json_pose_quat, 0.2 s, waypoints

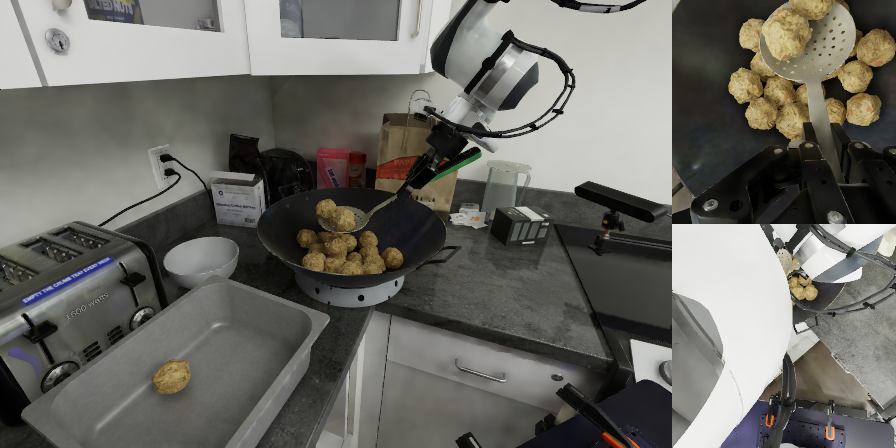R 588 -71 223, 21 54 -82, 85 -52 -13, 17. Camera 47 362 492, 80 -39 -46, -44 -90 1
{"arm": {"position": [0.588, -0.071, 0.223], "rotation": [0.197, -0.841, -0.449, -0.228], "gripper": 0.017}}

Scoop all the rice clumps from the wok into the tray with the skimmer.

{"arm": {"position": [0.588, -0.069, 0.225], "rotation": [0.214, -0.838, -0.448, -0.225], "gripper": 0.000}}
